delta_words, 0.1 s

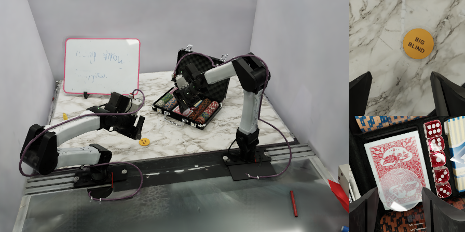R 51 870 1143, -41 80 44, 72 -1 70, 49. L -177 850 938, 39 69 61, 85 0 -53, 69. Camera 928, 0 63 78, 100 0 0

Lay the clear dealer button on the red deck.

R left 9 up 8 away 13 tipaway 3 ccw 3 tipleft 3 close 6 L right 19 down 5 away 2 tipaway 1 cw 5 open 1
